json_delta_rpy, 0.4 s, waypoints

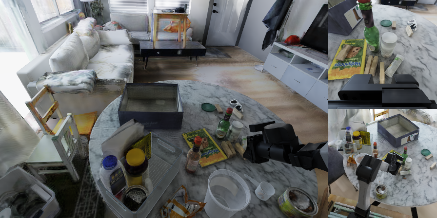R 430 -104 32, 66 -33 -68, -44 -90 0, 12. Camera 378 444 583, 57 -55 -62, -66 -75 5

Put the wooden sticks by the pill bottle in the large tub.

{"arm": {"position": {"x": -3.3, "y": 20.5, "z": 126.1}, "rotation": {"roll": 1.7, "pitch": 7.1, "yaw": 9.9}, "grip": 0.07}}
